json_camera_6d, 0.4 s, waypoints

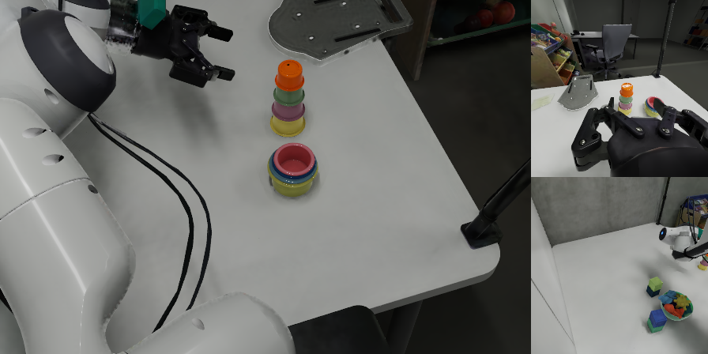R -54 -198 1330, 91 19 37, 7 81 -59, 88. Camera 1152, 0 -58 -81
{"arm": {"position": [-0.054, -0.198, 1.330], "rotation": [0.411, -0.558, -0.720, 0.068, 0.807, -0.587], "gripper": 0.088}}

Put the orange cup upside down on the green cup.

{"arm": {"position": [-0.058, -0.201, 1.331], "rotation": [0.407, -0.556, -0.725, 0.061, 0.808, -0.586], "gripper": 0.087}}
